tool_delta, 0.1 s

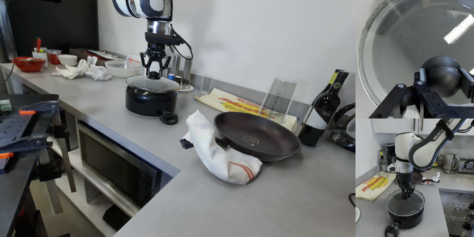R -83 185 797, 0 100 -1, -96 0 -26, 48. Camera 342, 6 43 90, 99 -13 0

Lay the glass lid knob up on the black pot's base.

R499503499500499501459
